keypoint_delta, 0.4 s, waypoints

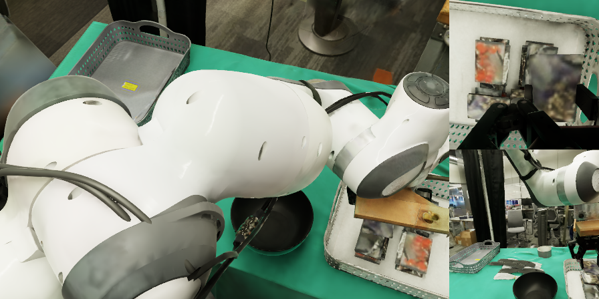R 288 799 392, 9 100 -2, -96 10 26, 47. Camera 961, 0 83 56, 100 0 0

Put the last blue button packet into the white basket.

R601563481476503497508497502
